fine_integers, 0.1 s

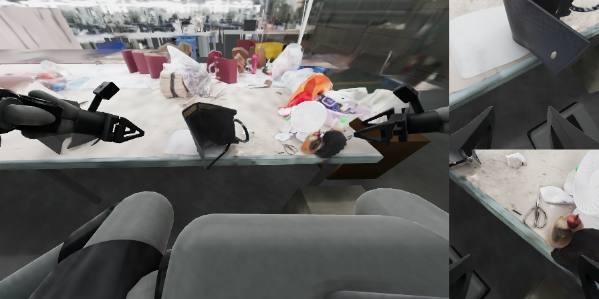R 429 -393 261, 58 54 -61, 68 -74 0, 89. L 393 337 271, 58 -44 -69, -48 -86 14, 45. Base. Camera 63 61 532, 70 1 -71, 1 -100 0
42941,-39309,26118,-23916,-9276,-11677,8937,39294,33725,27149,25563,-5865,10289,4453,0,0,0

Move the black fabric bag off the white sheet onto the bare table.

42940,-39305,26114,-23923,-9253,-11670,8914,39283,33709,27146,25556,-5863,10289,4439,926,-192,-22
